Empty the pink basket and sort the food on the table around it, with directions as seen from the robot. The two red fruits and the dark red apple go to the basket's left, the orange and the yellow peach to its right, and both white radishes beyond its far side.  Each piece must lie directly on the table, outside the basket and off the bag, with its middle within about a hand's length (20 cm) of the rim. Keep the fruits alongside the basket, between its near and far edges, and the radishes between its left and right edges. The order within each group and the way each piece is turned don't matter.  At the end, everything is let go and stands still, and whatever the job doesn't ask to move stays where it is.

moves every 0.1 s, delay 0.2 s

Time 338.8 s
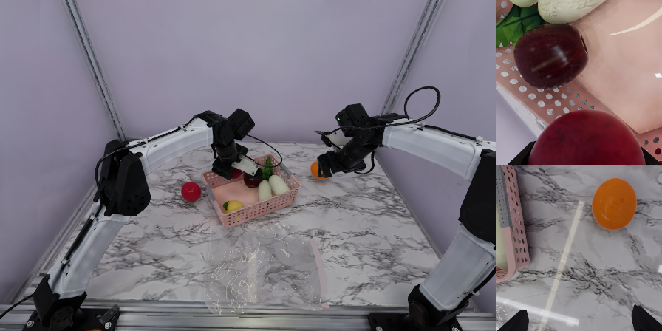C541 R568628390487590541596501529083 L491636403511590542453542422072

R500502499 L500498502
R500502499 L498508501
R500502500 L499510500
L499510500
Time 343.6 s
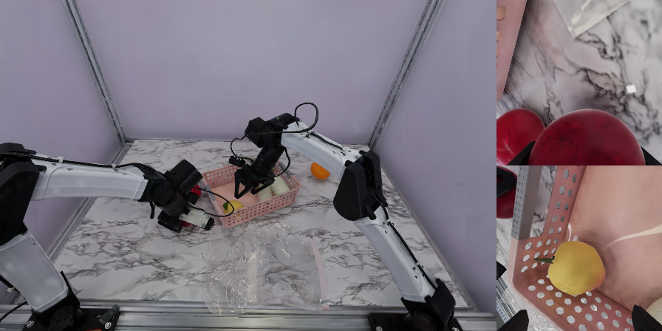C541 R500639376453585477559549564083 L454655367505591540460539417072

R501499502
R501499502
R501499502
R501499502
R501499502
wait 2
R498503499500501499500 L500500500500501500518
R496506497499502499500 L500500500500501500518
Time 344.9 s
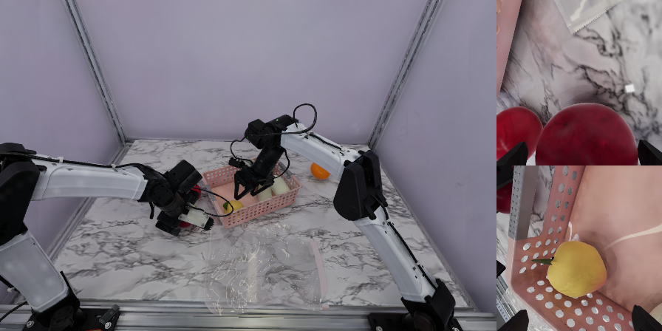C541 R500642375454585476560550562083 L453655367504592540461538416089

R482519494501504500500 L497472489498494496500
R485517498502504500500 L495460485498488493500
R487514500502503501500 L495456486497481488500
R487514500502503500500 L497456489497476484500
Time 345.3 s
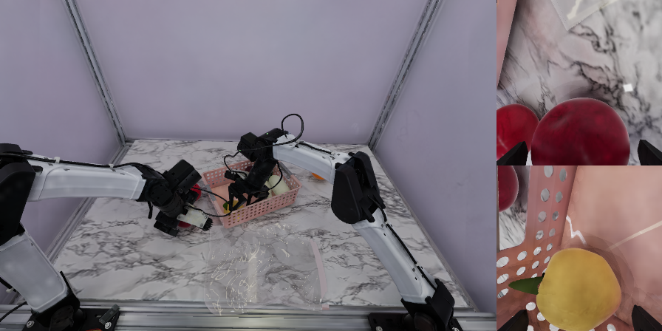C541 R496650371455585473562551559083 L452654366503592539462537415089

R490514499 L496464491495473483500
R492514498 L495471492493471482500
R495514498 L496473493493471481500
R497512499 L497473494494470481500
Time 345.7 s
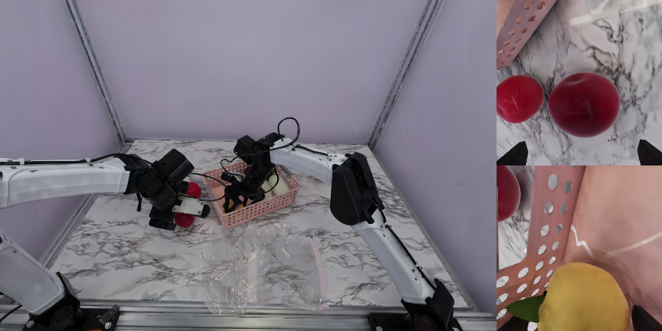C541 R493652371453585475562552559083 L450645364505592538485539409089

R498510500 L499472494495471480500
R499511500 L500472495495470480500
R500511500501501498495 L500473496495470479500
R500511500501501498495 L500474497495470479500
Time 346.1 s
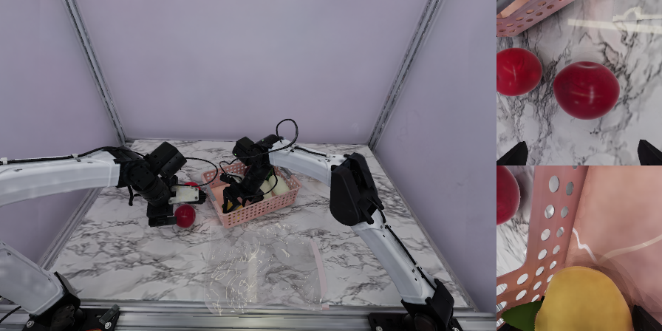C541 R492652370453585475562552559083 L447641362509593535520533408089

R500510499501501498492 L500474497496470479500
R500505500501501498492 L500473497496470479500
R500503499500500498492 L501473497496471480500
R501501499500500499492 L500473497496472480500
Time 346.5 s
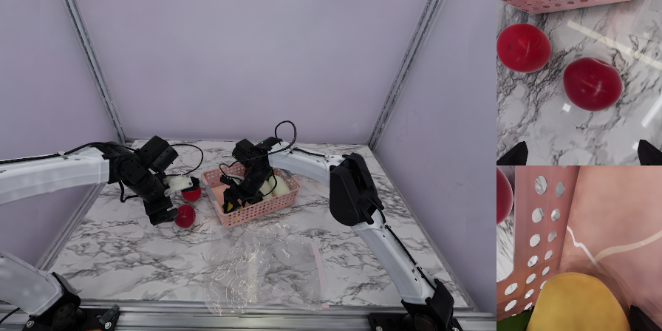C541 R491655371453585476563551559074 L445637362513593534550523416089

R501488504502500502492 L501474498496474481500
R501475508504500505492 L501475498497476482500
R500454516508500510495 L502476498498480484500
R500433524512500515506 L503477498498483486500
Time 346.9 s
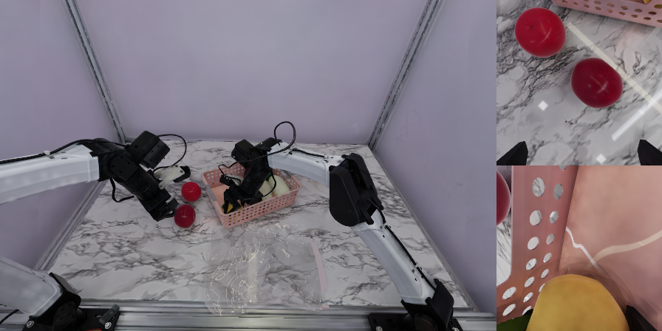C541 R491655371454586477564550558071 L444634361517593534572512432089

R499422526514499517500 L503479499499487488500
R498415529515499519500 L504480499499490490500
R498426525513499517500 L504481499500493492500
R499443515509498513500 L505481499501496493500
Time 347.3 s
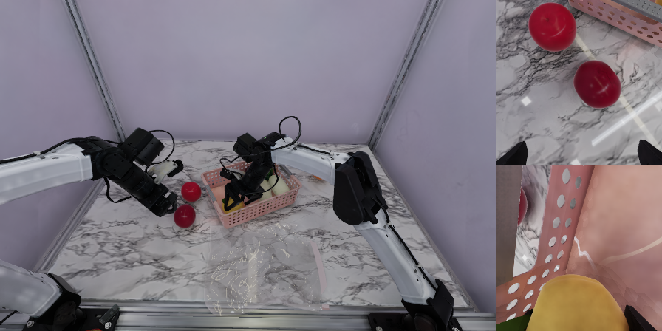C541 R491645375448584484560550562071 L443633361519592534582504443090

R500460507505498510500 L504481500502497494500
R500467504504498508500 L504481500502498495500
R500468504504498508500 L504482500502499495500
R500469504504498508500 L504482500502499495500
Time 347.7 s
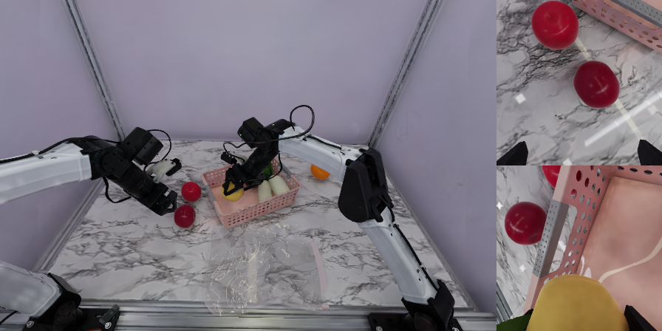C541 R491638378444582488558550564071 L443632361520592534584502446090

R500469504504498508500 L504484501502500496500
R500469504504498508500 L503490500
R500470504503499507500 L501497499
R500477504503499506500 L500502499
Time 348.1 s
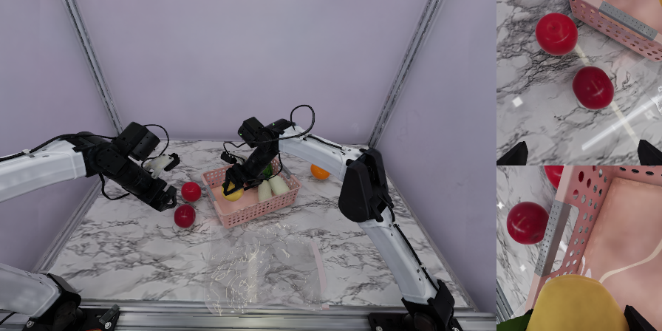C541 R491636378442581488557551565071 L444627361524590536584499446090

R499487503502499504500 L500503499
R499498500 L500502500
R498505500 L500502500
R499506500 L500502500
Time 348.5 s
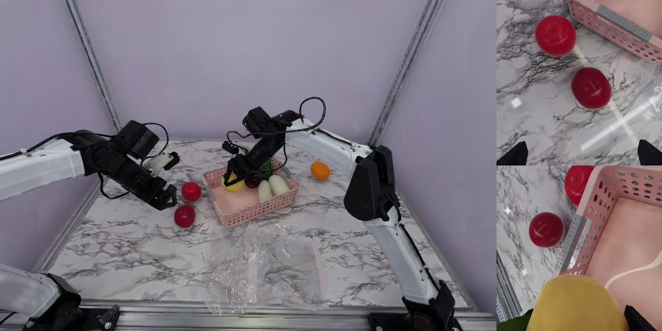C541 R491629379437577490553552567071 L444627361524590535584499446090

R499506500 L500502500
R499506500 L500502500
R499506500 L500502500
R499506500 L500502500
R499506500 L500502500
R499506500 L500502500
R500506500 L500502500
R500506500
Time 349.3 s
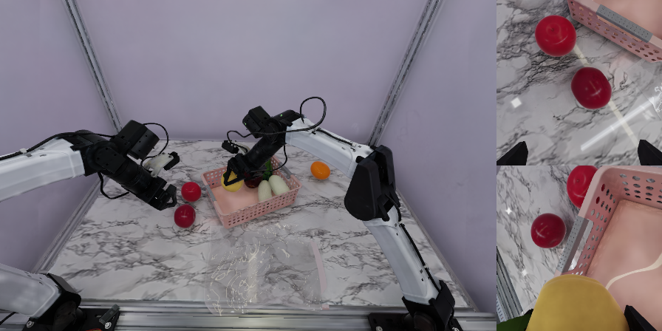C541 R491629379437577490552552568071 L444627361524590535584499446090

R501506500
R501506500
R501506500
R500506500
R500506500
R501505500
R501505500
R501504500
R500503500
hold
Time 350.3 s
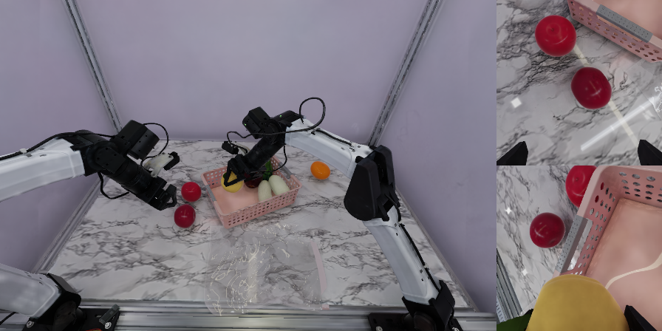C541 R491630379437577490553552567071 L444627361524590535584499446090

hold
hold
hold
R513497505499504499500 L510500507502497499500
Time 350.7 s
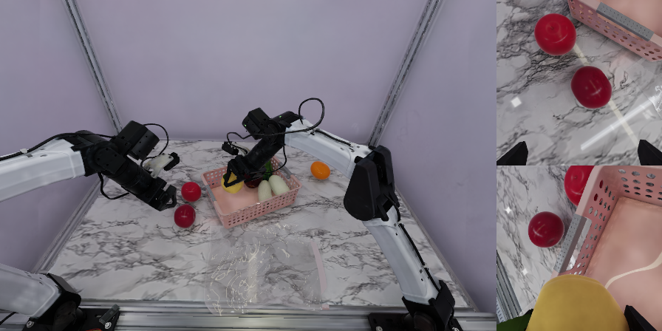C541 R491630379438577489553552567071 L444628361523591535584499446090

R526494510498508498500 L519500513503494498500
R550487518496514497500 L536499525505488496500
R569470528498519498500 L550495535508484494500
R583453534500524500500 L562489546512480492500
R587447535501525501500 L566485552515477490500
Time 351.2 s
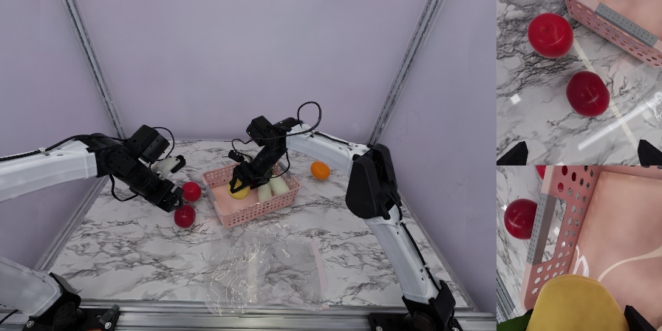C541 R501638382443581487562553557071 L451633364520592535587499451090

R587459530499526499500 L566487554515476489500
R585474527496527497500 L565489553515476489500
R585492522493528495500 L564492553514476490500
R585499521492529494500 L564494551514477490500
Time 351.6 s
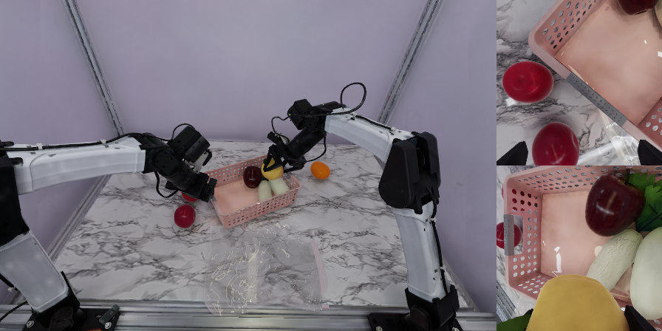C541 R525628393441581502574554541071 L469634375518588545593499464090

R576511518493528495500 L562497549513479491500
R566518517495526495500 L559500547512480492500
R544530510497520496500 L551500541511482493500
R526537510501515498500 L544500535510484494500
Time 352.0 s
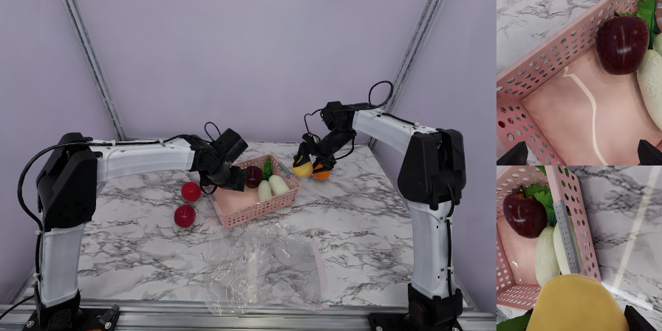C541 R553636401449585509586551507071 L492640391513581557598496483090

R511533509504509499500 L529499524507487496500
R503527510506506500500 L521496517505489498500
R500513513507504500500 L511494510504492499500
R499508512507503500500 L505491506503494500500
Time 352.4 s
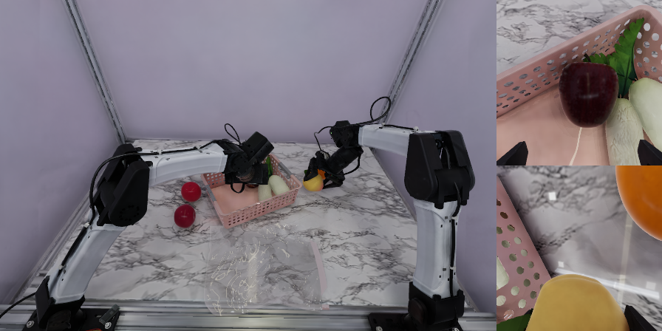C541 R560650400452587509587548495071 L505643400512577563599491493090

R500504509505502500500 L500492501502496501500
R501503506503502500500 L500490500502497501500
R501500504 L500490500502497501500
R501499503 L500490500502498501500
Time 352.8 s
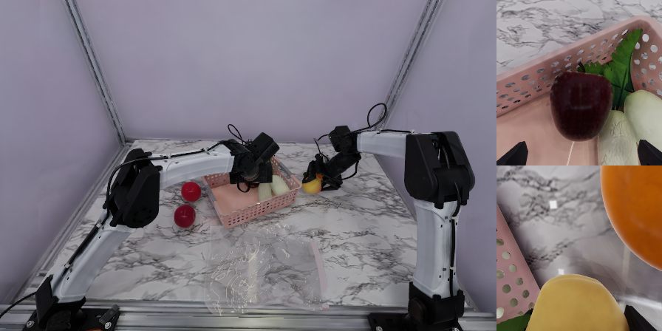C541 R560654403452586515587549495071 L507644403510576565599490497090

L501491499
L500491499
L501492499
L500494500
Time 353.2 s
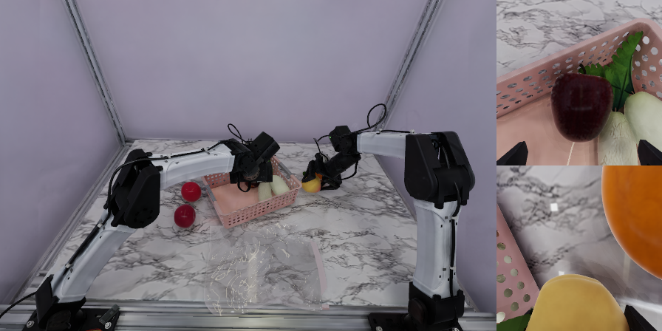C541 R560654403452586516587549495071 L507644403509575565599490498090

L499497500
hold
L499502500
hold
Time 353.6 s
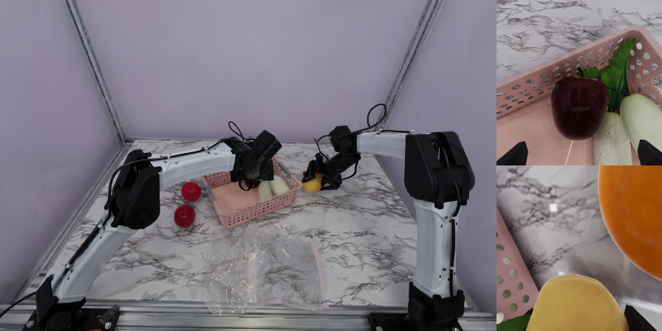C541 R560654404452586517587549495071 L507641403508574567600490499090

hold
R500500499500500500518 L500507504
R500500499500499500518 L501512508
R500500499500500500514 L502521514
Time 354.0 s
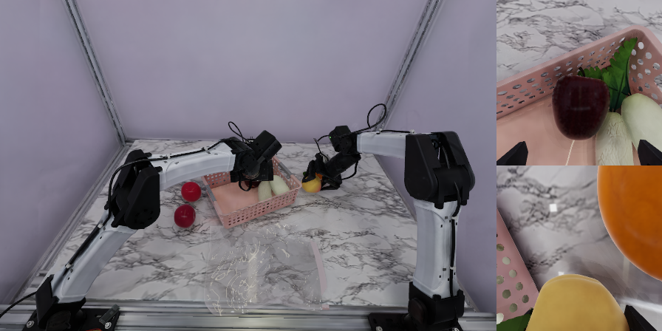C541 R560654404453586517587549495074 L507642402508574566600491499090

L504525520
R501496499 L506523524
R504492499 L505518528502501497500
R507486498 L504512528502501497500
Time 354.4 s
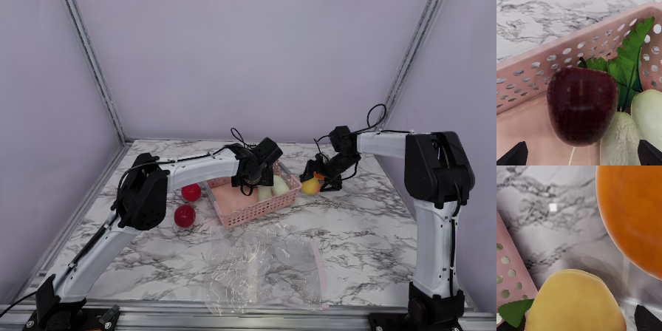C541 R560655403453587516587549495088 L508651404505576565600494499090

R508480497 L504508526502502496500
R511472497 L504506521501502497500
R513464499 L504506516501503497500
R513456501504499501500 L504502513501503498500
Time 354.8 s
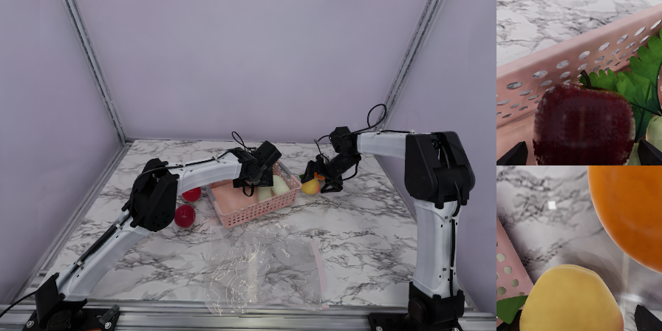C541 R561655401453587513587548492088 L508656410505575566600493501090

R512451503506498501500 L503501509500503498500
R509451503506498501500 L503499508500503498500
R508455500505497501500 L501499507500503498500
R506459499505498501500 L501499507500503498500
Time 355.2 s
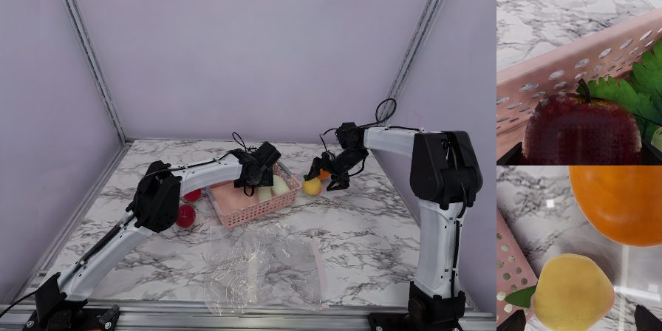C541 R565648401454588513588547491088 L509657412505575566600492501090

R506462499504498502500 L500498507
R505464500504498502500 L500498506500502498495
R504464502505498502500 L500498506500502499495
R502467502505498502505 L501498504500501499492
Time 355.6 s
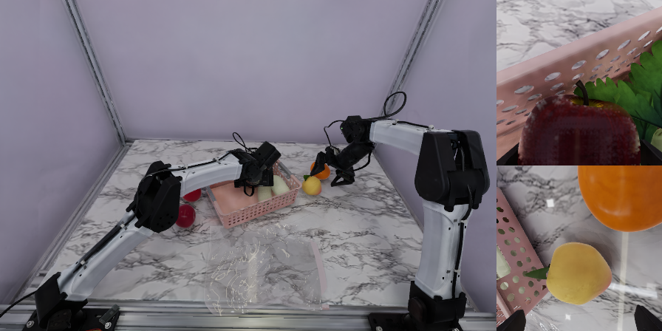C541 R567644400454588513588547491088 L509658412506575566600492500089

R501471501505498502505 L502499501500501499492
R500473501505498502500 L503498500501501499492
R500473502506498502500 L503498500501500499492
R500474503506498502500 L498487496500500500492
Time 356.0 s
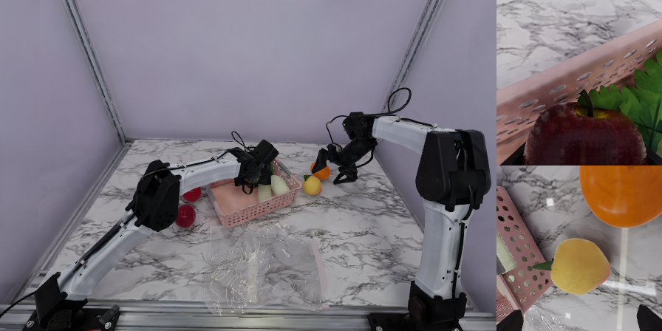C541 R568641400455588512588546491092 L509657414508575566600491499078

R500473505507499502500 L494475492500500500492
R500474505507499502500 L488454487500500500492
R500474505507499503500 L483434482500500500492
R500477505506499502500 L482423481500500500495
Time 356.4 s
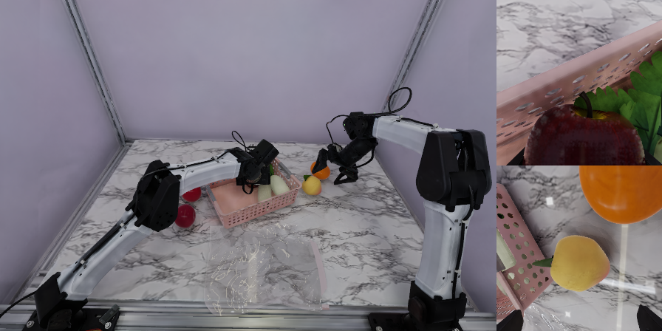C541 R568640399455588511588546491092 L509657414508575566600491498073

R499484503504499502500 L483421482501500499506
R498495501 L486441484
R498504498 L488460486
R499506498 L491473489
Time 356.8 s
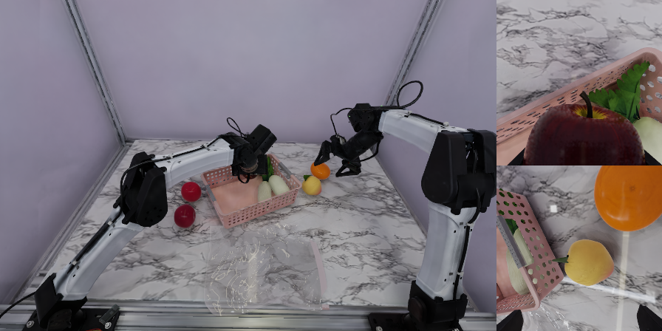C541 R568633401453587518587548495092 L505639410509574566599490498072

R499506499 L493477491
R500506499 L495476492
R500506499 L497475494
R500506499 L497475494
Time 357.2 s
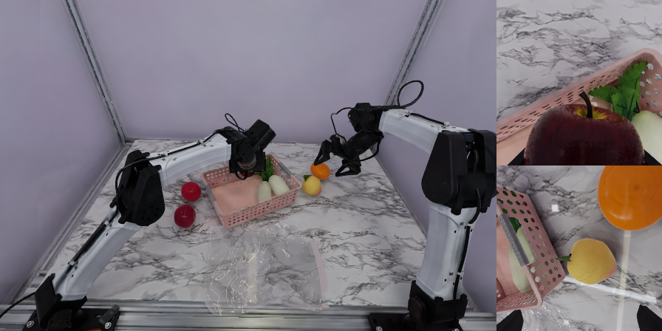C541 R568633401453586517587549496092 L504639409507576565600492498072

R500506499 L497475494
R500506499 L498476495
R500506499 L498479497502499498500
R500506499 L499488499
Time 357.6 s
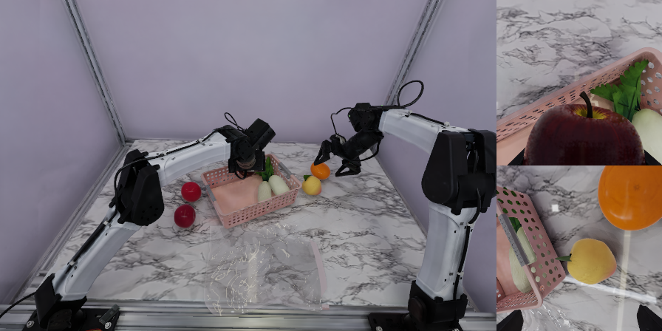C541 R568633401452586517587549496092 L503636408507576565600492498072

R500505499
R500506499 L499507500
R500505499 L499508500
R500504500 L500507501
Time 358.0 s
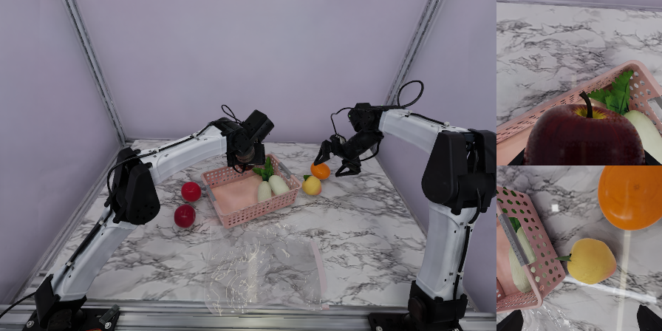C541 R568633401452586517587549496092 L502630408509575566599490498072

R500502500 L500507501
L500507501
L501506501
L500506501
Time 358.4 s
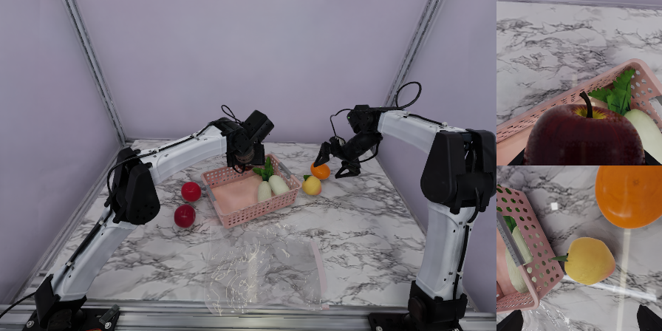C541 R568634400453587516587549495092 L502630408508575566600490498072

L501506501
L501506501
L501506501
L501506500
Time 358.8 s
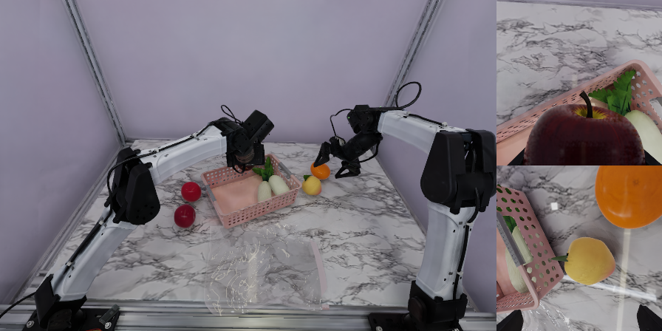C541 R568634400453587516587549495092 L502630408508575566600490499072

L501506500
L501503500
hold
hold
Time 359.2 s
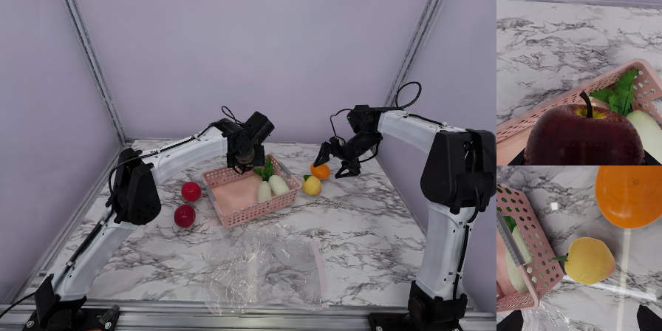C541 R568634400453587516587549495092 L502632408507575566600491499072

hold
L496498498
L490495496
L474488489500502500500
L459473484501503499500
L444448479504504495500
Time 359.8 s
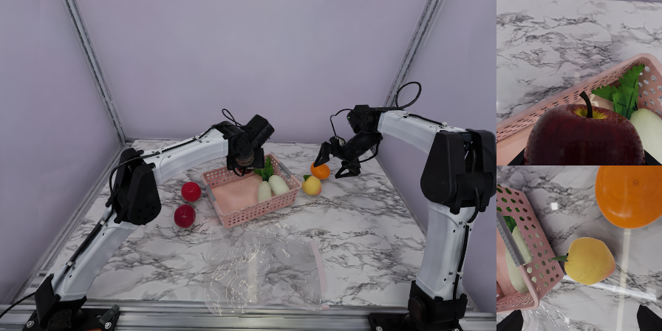C541 R568634400453587516587549495092 L500638406504578563600495500072

L438429482508505491500
L431438482508506491500
L429456479506507493500
L431487476503509496500
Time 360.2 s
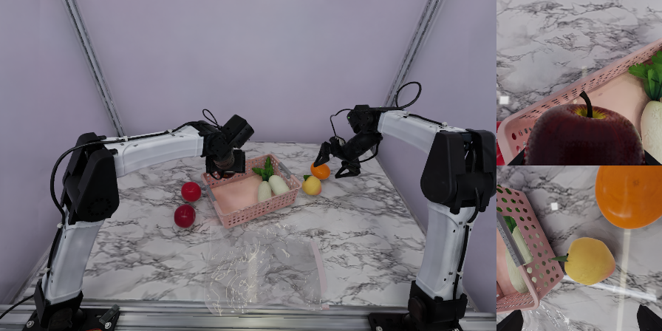C541 R568634400453587516587549495092 L483629398504578563600496499072

L434509474502510497500
L439526475502511497500
L444534477503511496500
L449535481504512495500
